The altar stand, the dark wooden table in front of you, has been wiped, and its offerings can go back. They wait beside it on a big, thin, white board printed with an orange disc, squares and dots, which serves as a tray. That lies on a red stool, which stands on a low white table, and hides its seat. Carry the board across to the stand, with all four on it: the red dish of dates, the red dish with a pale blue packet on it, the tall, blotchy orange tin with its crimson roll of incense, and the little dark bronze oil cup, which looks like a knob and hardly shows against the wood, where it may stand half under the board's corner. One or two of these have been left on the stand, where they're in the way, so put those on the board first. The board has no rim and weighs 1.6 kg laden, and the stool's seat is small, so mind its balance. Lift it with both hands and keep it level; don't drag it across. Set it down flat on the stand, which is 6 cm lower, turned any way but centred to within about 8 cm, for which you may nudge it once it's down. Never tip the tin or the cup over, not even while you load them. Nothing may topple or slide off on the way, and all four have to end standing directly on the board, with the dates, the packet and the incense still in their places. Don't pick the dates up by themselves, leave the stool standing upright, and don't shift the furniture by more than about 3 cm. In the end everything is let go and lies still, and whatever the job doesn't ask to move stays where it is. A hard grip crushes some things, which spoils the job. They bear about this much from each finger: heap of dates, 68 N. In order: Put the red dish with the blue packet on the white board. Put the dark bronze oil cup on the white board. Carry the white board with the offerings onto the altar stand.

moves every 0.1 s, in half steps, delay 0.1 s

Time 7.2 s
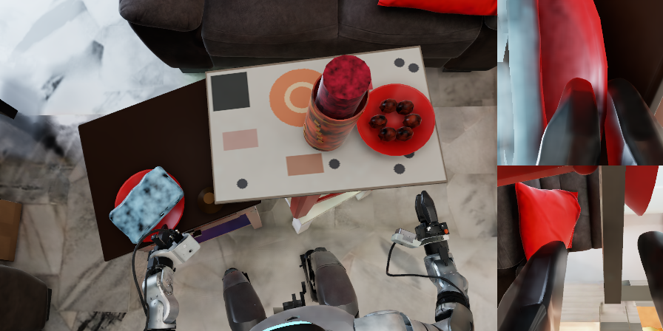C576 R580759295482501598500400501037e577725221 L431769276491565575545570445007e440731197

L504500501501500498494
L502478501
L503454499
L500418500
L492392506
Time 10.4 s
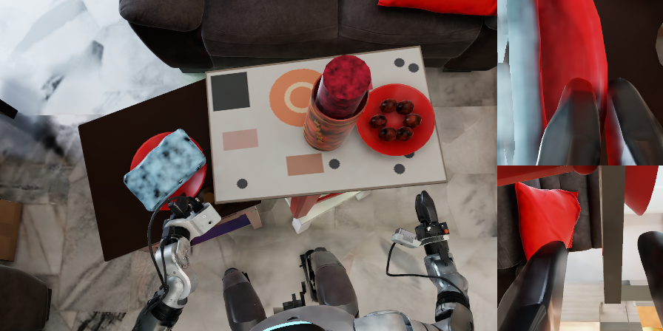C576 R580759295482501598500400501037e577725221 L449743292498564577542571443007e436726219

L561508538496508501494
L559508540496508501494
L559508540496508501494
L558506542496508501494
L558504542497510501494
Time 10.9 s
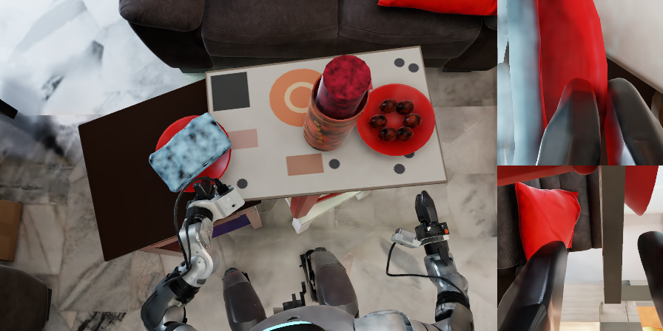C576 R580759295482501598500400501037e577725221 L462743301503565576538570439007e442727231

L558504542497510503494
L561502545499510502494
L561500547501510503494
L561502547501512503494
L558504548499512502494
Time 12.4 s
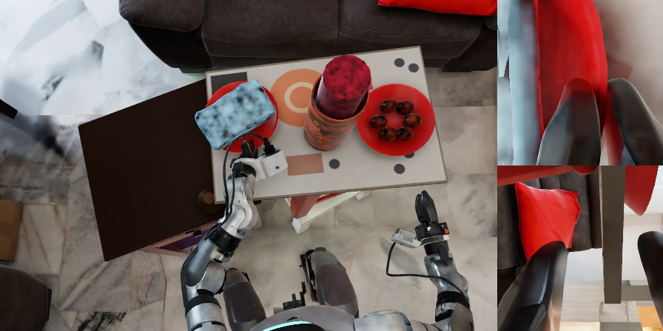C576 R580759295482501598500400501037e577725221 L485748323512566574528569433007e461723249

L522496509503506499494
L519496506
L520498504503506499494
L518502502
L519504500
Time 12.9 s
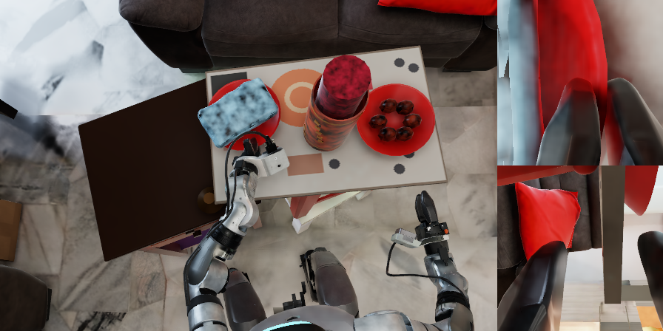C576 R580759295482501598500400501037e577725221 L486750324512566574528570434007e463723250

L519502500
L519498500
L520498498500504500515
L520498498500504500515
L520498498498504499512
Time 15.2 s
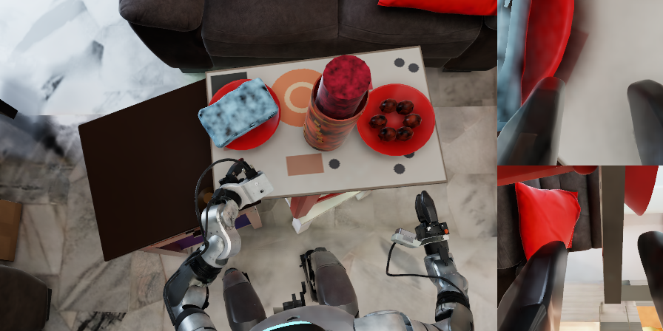C576 R580759295482501598500400501037e577725221 L480743306526565571546556432035e451729238

L443506455494492465512
L443506456496492465509
L443510456496492465512
L443514455496492465509
L442514458498492468514
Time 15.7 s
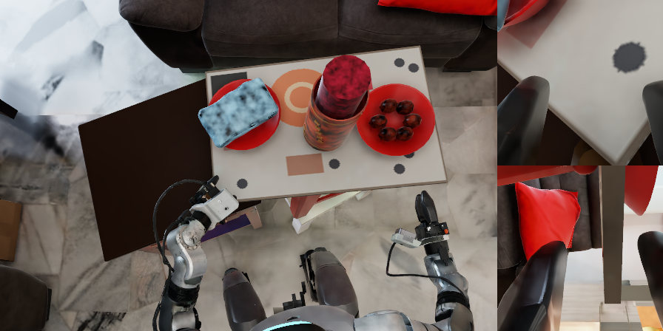C576 R580759295482501598500400501037e577725221 L468746296539560570563538433052e446735224

L443520456496492467510
L442528458496490467515
L444532459495490469511
L462522473496494480507
L469524478498496480507
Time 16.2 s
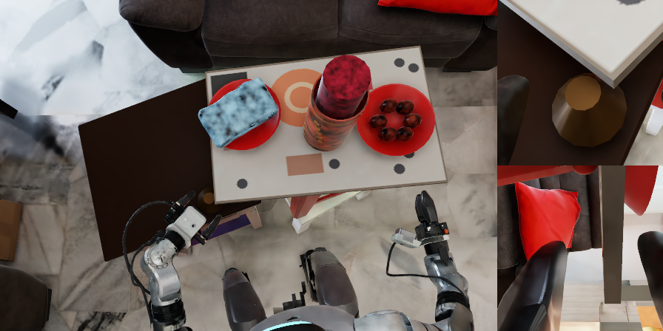C576 R580759295482501598500400501037e577725221 L457752288547553571574519436071e445738213

L473532479496496480507
L470538476494494479500
L481526481496496486500
L488524486495496488500
L493526489495496488500
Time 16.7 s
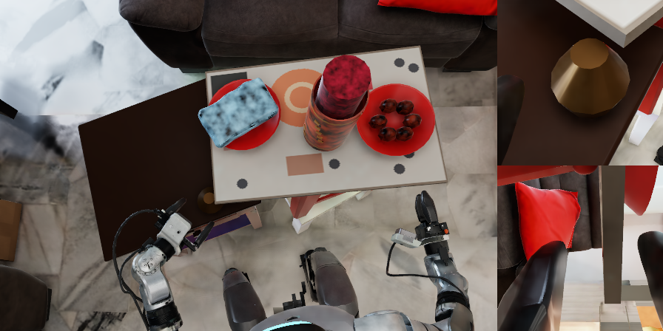C576 R580759295482501598500400501037e577725221 L453757285552548571578509438076e446738210

L492528491495496488500
L492526491497496491500
L494522492496498492500
L496518492498498493500
L496518492498498493500
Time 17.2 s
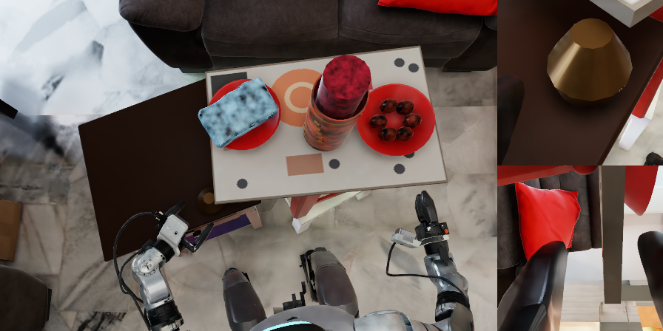C576 R580759295482501598500400501037e577725221 L452761284553546571579502439076e447739210

L495516494498498493500
L494514494498498493500
L495510494
L498506493
L498504493
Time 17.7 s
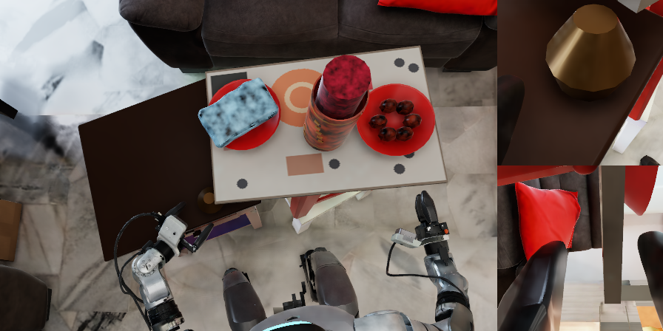C576 R580759295482501598500400501037e577725221 L452763284554544571580499440076e448739211

L497502495
L498502493
L498504493
L497504495
hold
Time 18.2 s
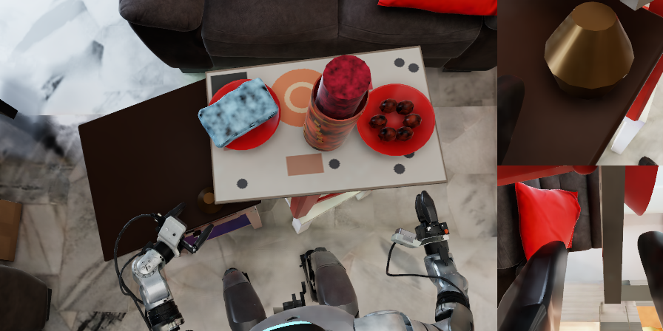C576 R580759295482501598500400501037e577725221 L452763284555544571580498440076e448740211

hold
L506518513
L515536526
L524540535
L525536533
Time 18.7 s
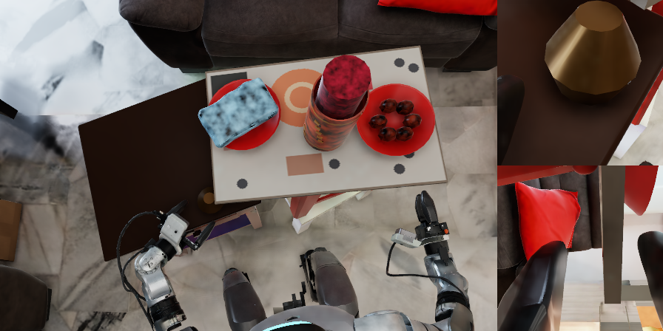C576 R580759295482501598500400501037e577725221 L453766286555543572580498440076e449740213

L526524531
L528518532
L528514532
L528514532
L521510521
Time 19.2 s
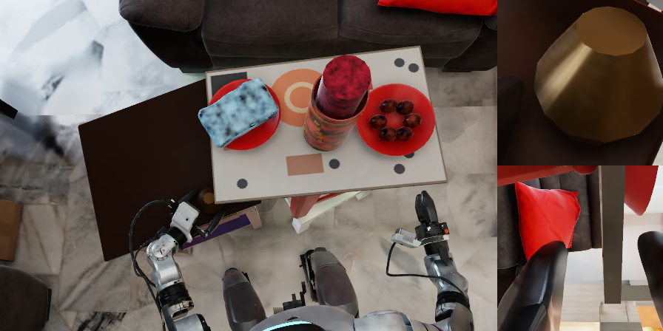C576 R580759295482501598500400501037e577725221 L458770293555543572580498440076e451740219

L513506511
L507502504499502504469
L507500504499502504469
L507500504499502502480
L507500504501502503481
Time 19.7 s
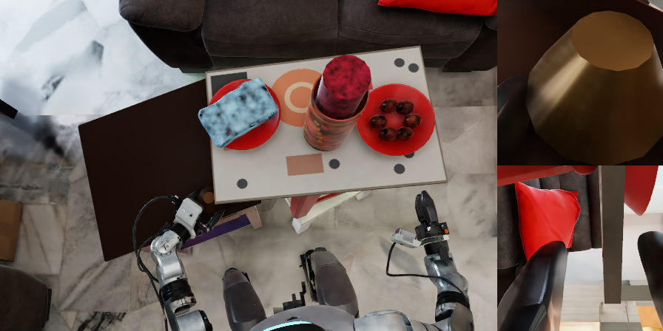C576 R580759295482501598500400501037e577725221 L459771295554544572580498440065e452740221

L505500504501502503481
hold
L490498493
L474496481
L460490473
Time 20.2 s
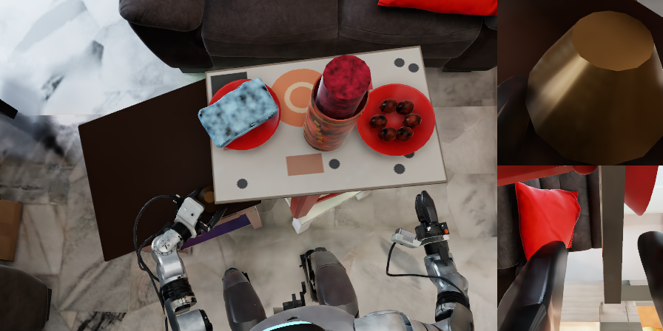C576 R580759295482501598500400501037e577725221 L459771295554545571580499439065e451740221

L453484470
L465458478
L476434488
L489412494
L492404498
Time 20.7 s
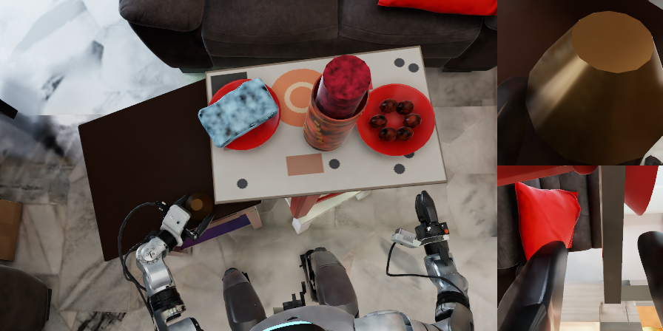C576 R580759295482501598500400501037e577725221 L452765290554546571580499439065e447738217

L498400499
L498400499
L498430499
L498462499
L498486499
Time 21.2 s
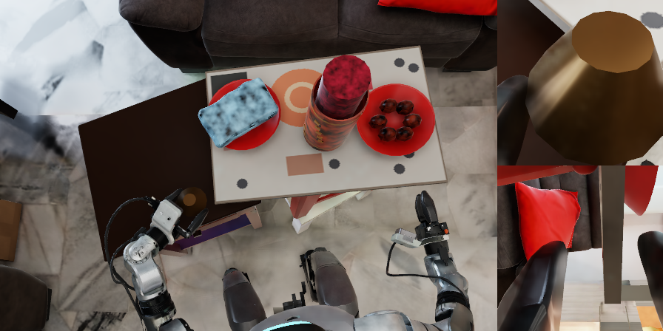C576 R580759295482501598500400501037e577725221 L452748290554546571580499440065e443735217

L496488501
L496488501
L494488500
L496492501
L497496501
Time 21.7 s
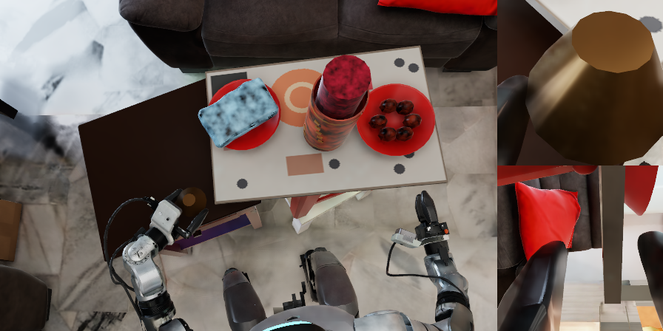C576 R580759295482501598500400501037e577725221 L452747290554545571580499440065e443735217

hold
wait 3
L508498502
L516498503
L539498508
L556498514
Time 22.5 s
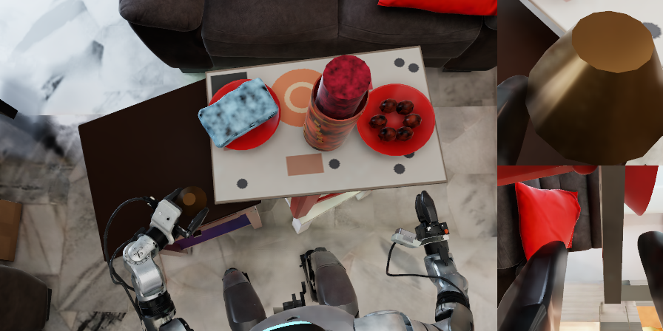C576 R580759295482501598500400501037e577725221 L453746290554544572580499440065e444736217

L570498518
L569498520
L572502523
L570502524
L571504527
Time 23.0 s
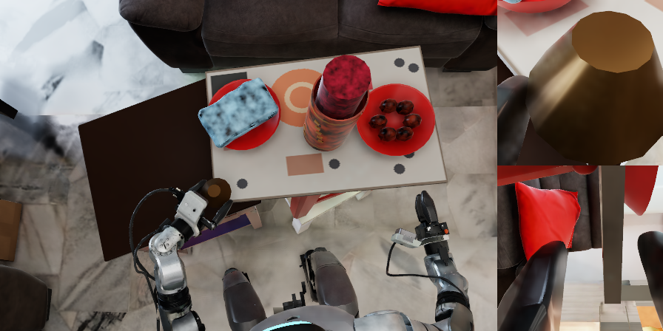C576 R580759295482501598500400501037e577725221 L467744295555543572580498440065e449738222

L571506527
L569508528
L568510530
L567512532
L568518530
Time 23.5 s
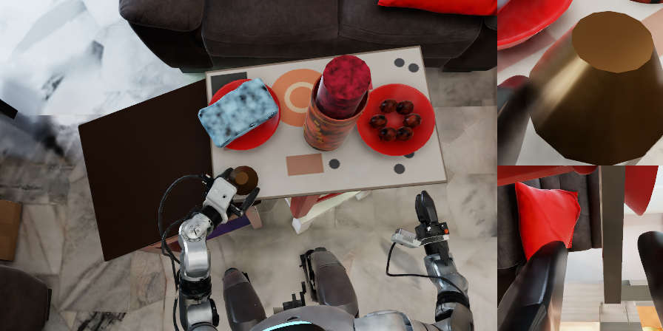C576 R580759295482501598500400501037e577725221 L482743302555543572580498440065e456739229

L545516518
L541516515
L543512516
L547512517
L530506512
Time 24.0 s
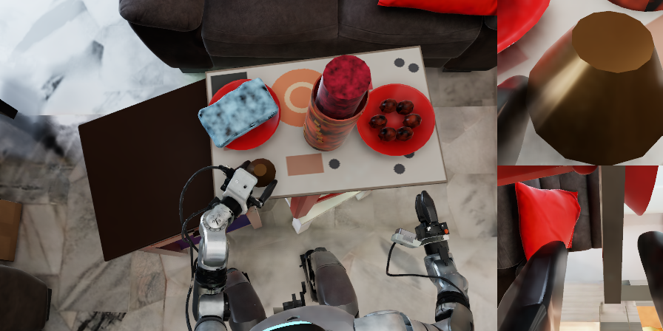C576 R580759295482501598500400501037e577725221 L491747306554545571580498441065e462739233

L525510508
L523512507
L527512507
L523510505
L518510502
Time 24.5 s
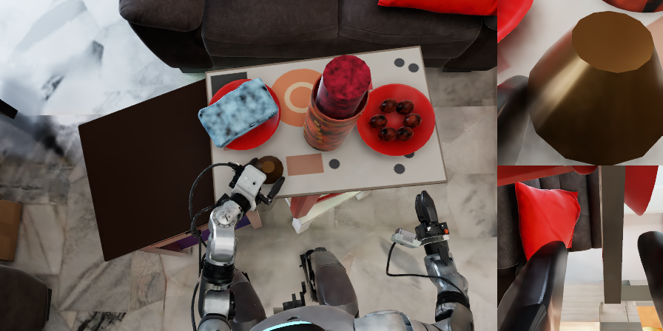C576 R580759295482501598500400501037e577725221 L495749308553545571581498441065e465739234

L515510500
L513512500
L513514498
L511514497
L513510498
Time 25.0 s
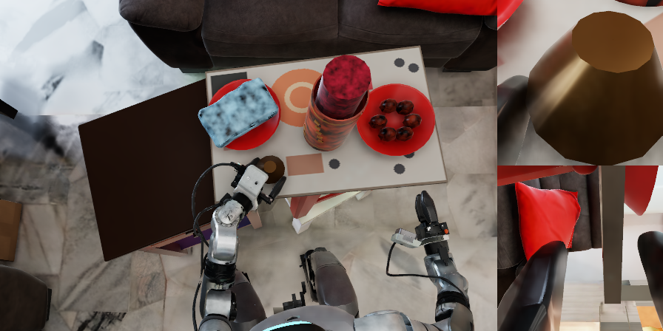C576 R580759295482501598500400501037e577725221 L496751308553545572581499441065e465739234

L513506498
L511502497
L512502495500502500514
L512502495500502500514
L509500497502502501511
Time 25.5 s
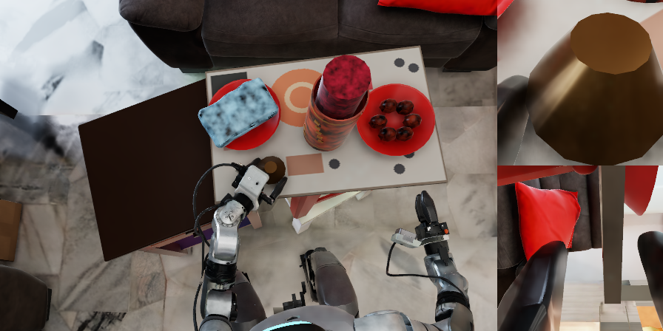C576 R580759295482501598500400501037e577725221 L496752308554545572580499441071e466740233

L505504497
L503504499
hold
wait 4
L481488479
L465474459
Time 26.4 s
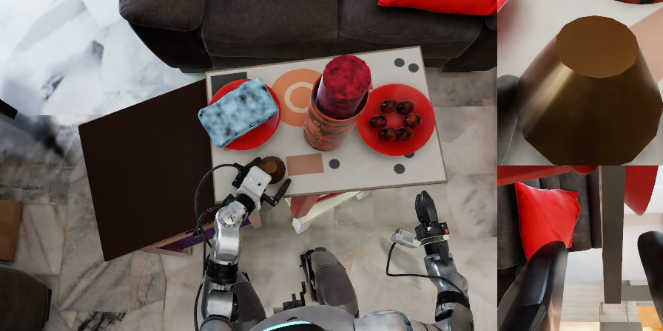C576 R580759295482501598500400501037e577725221 L497752308554544572580499440076e466740232

L470470463
L466466462500500500500
L462466454502500501500
L468474462
L472478468508500509493
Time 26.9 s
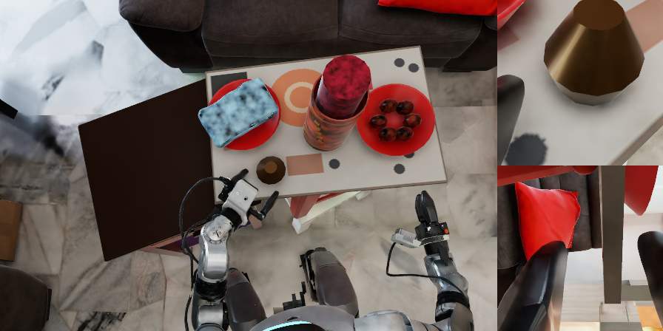C576 R580759295482501598500400501037e577725221 L489747299552545572580502440076e460741227

L464484469511498518493
L460494466517498531487
L462502469522496536490
L468508475525496540488
L472510476527494540491
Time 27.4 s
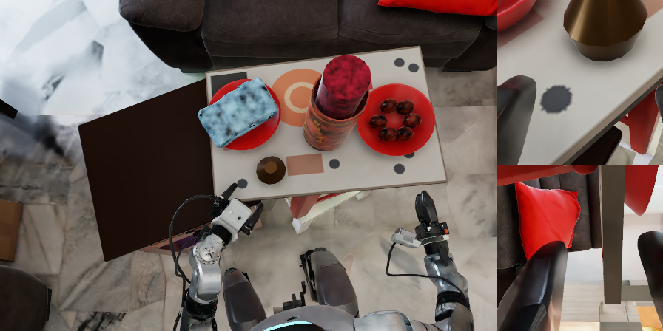C576 R580759295482501598500400501037e577725221 L482746292544546577579521443062e455742218

L477514480528496543489
L479514481528496543492
L480514483528496543490
L482516484526494542493
L485516487526496542491
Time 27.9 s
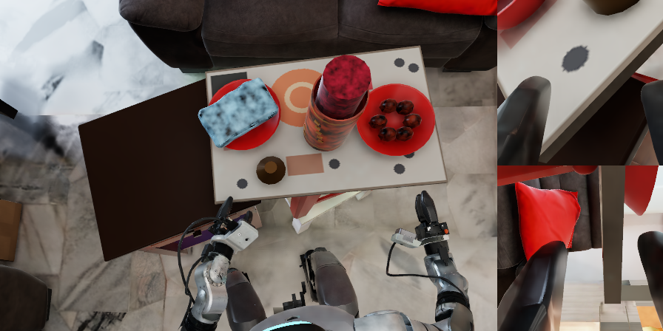C576 R580759295482501598500400501037e577725221 L477751287527541587569554453047e452742207

L485518487526496542493
L485518489526494544492
L488518490526494544495
L490516493526494544500
L490518493524496543500
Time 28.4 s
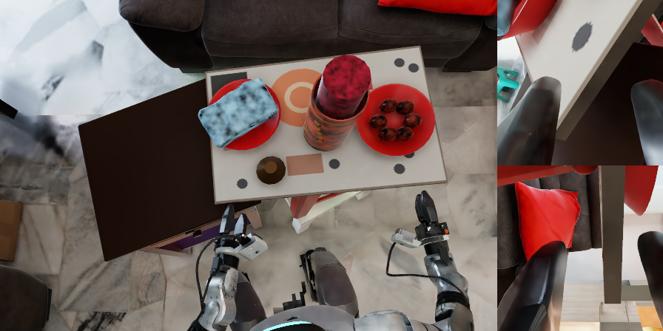C576 R580759295482501598500400501037e577725221 L475754285512529595550581469038e451741201

L494512494516498530500
L495512496516496530500
L493512496519494533500
L493512496512496527500
L492510498514496530500
